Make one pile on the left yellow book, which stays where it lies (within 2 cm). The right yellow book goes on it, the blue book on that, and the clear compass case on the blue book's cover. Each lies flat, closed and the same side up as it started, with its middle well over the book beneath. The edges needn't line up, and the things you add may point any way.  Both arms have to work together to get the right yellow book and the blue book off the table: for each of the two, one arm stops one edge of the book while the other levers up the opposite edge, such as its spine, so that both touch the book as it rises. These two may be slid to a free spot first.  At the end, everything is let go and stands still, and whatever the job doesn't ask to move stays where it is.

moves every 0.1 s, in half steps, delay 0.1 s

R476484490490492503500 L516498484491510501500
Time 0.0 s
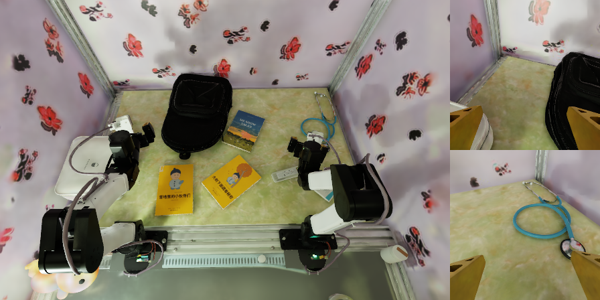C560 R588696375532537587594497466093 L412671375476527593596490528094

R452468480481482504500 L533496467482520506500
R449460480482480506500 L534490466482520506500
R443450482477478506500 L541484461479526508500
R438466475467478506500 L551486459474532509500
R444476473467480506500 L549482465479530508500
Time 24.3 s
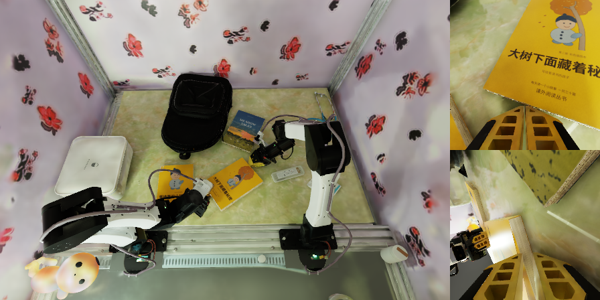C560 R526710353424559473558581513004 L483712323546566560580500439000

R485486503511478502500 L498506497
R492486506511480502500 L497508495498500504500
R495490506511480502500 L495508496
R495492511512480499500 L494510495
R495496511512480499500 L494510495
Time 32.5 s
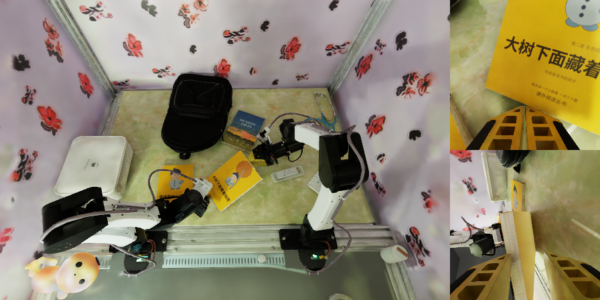C560 R524688346410539480537592512034 L483712323546565560579500439000

R467476464495492511500 L530472508504502485500
R464470457489498515500 L529472506504502485500
R461466449484504519500 L529472506504502485500
R457458442485508520500 L530472508504502485500
R453456440484506519500 L529472506504502485500
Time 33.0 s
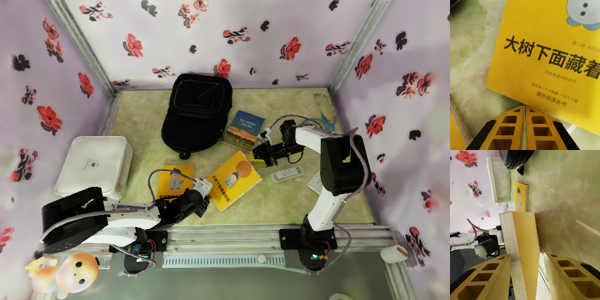C560 R523686345408535484534594508034 L483712323546565560579500439000

R449458443486504515500 L529472506504502485500
R450464447486502512500 L529472506504502485500
R455472451487498509500 L529472506504502485500
R456476452486496508500 L530472508504502485500
R458480454487494506500 L530472508504502485500
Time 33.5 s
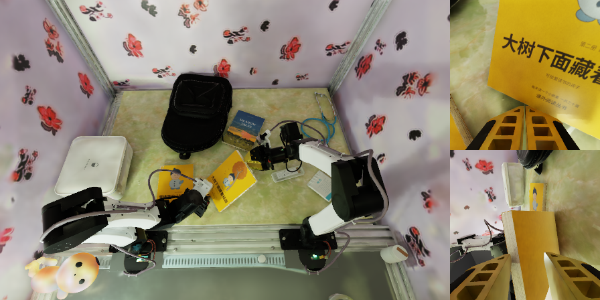C560 R518678340404526490526597503034 L483712323546565560579500439000

R459482453489494505500 L530472508504502485500
R468490459490494503500 L529472506504502485500
R477498465491494501500 L529472506504502485500
R486506470492496499500 L529472506504502485500
R489508471493496497500 L530472508504502485500
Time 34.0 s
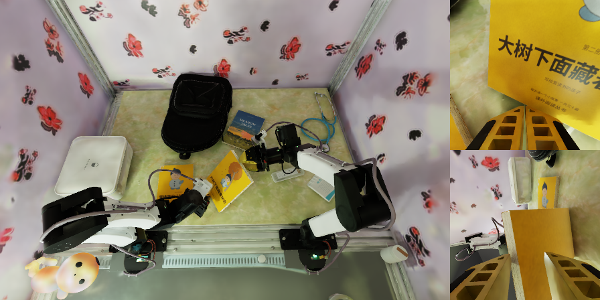C560 R513674337403522488522598500035 L483712323546565560579500439000

R489508471494496499500 L529472506504502485500
R490508473496496498500 L529472506504502485500
R491510470496496498500 L529472506504502485500
R492508471496496498500 L529472506504502485500
R492508471496496498500 L529472506504502485500
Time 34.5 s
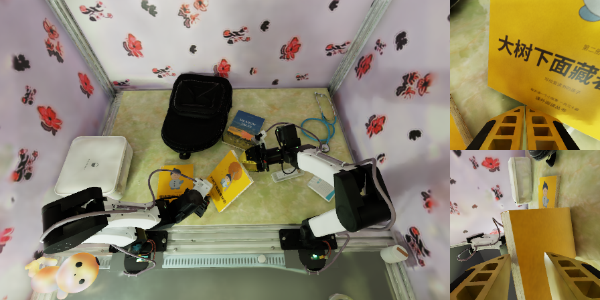C560 R513674337403521488522598498035 L483712323546565560579500439000

R492508471498494497500 L530472508504502485500
R492506481498496501505 L523480505504502488500
R494502492501498504505 L517486503501502492500
R494502492 L517486503501502492500
R494498499503500508500 L511492502501502494500
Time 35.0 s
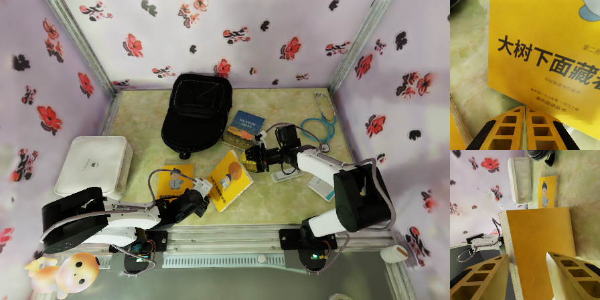C560 R513675337403521488522598498039 L483712323546565560579500439000

R498496504504500509500 L506496501500502497500
R499494508504502509500 L502500499499500498500
R500492510505502511500
R499486508506500513500
R499482508508500514500
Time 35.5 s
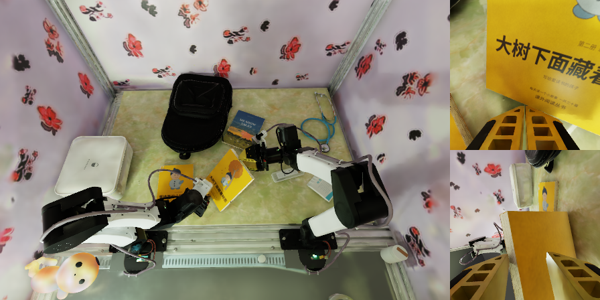C560 R513676340402519492520598496039 L483712323546565560579500439000

R497478507509498513500
R497476500511496512500
R497472495511494512500
R496468491513492511500
R497466490514492512500
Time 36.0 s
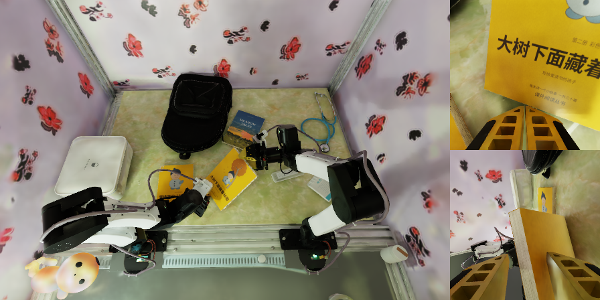C560 R513678342402519494519598494039 L483712323546565560579500439000

R497466490514492512500
R497466490514492512500
R496468488513492511500
R497468490513492511500
R499470491511494509500
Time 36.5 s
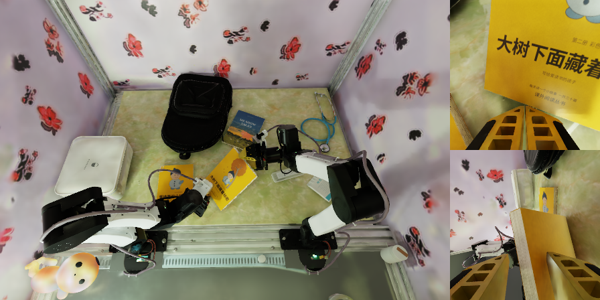C560 R513677342402517494517598495039 L483712323546565560579500439000

R498476494509494506500
R499486496505496504500
R499494498
hold
hold
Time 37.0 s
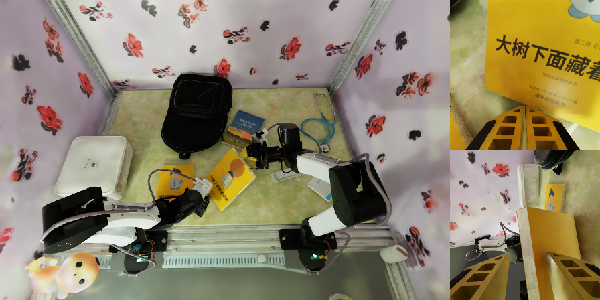C560 R513674341401514491514599499039 L483712323546565560579500439000

hold
R492506499506500498505
R484512494512500496505
R477518492517500496505
R476526490518502494500
R485530496516506491500
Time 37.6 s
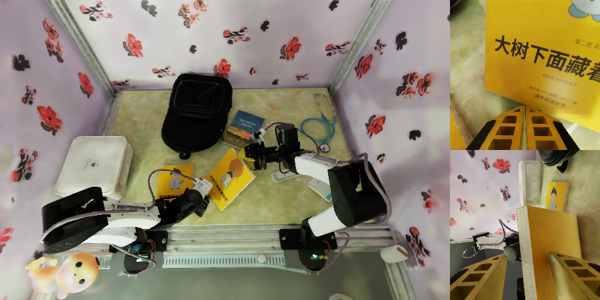C560 R511674339401513489513599504045 L483712323546565560579500439000

R493528505514508488500
R500528510516508481500
R503530508518508473500
R503530510519506464500
R504532509521506461500
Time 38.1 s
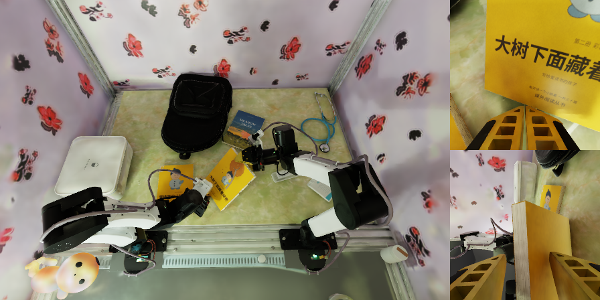C560 R510676339402520491519597513046 L483712323546565560579500439000

R507538507521506458495
R511542505520506456495
R512542504519504457500
R512538504517504458500
R514534502511502467494
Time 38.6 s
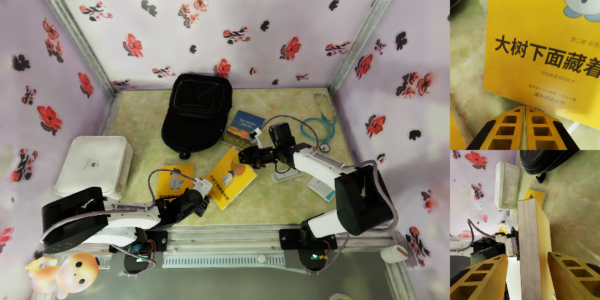C560 R510679340408540497538589526042 L483712323546565560579500439000

R514530502505502477494
R515528504503502483481
R513526505502502486483
R513524508502502489471
R511524509500502490479
